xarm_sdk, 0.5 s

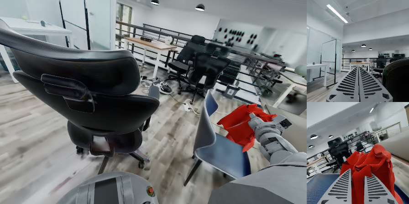R 191 -809 838, 64 -75 -16, -74 -54 -41, 36. L 452 391 923, 87 -43 22, -44 -90 0, 0. Base. Head -22 35. Camera -115 4 1174, 76 -38 -53, -32 -93 19
right.set_servo_cartesian([191.2, -809.1, 838.0, -111.5, -63.8, -120.1])
right.set_gripper_position(255)
left.set_servo_cartesian([451.7, 391.3, 923.5, -0.1, -77.0, 153.9])
left.set_gripper_position(0)
base.move(0.0, 0.0, 0.0)
head.move(-22.0, 35.0)

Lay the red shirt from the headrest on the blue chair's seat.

right.set_servo_cartesian([191.7, -811.8, 807.9, -112.9, -58.2, -120.7])
right.set_gripper_position(0)
left.set_servo_cartesian([451.7, 387.0, 921.0, -0.1, -77.0, 153.9])
base.move(-0.1, 0.1, 0.0)
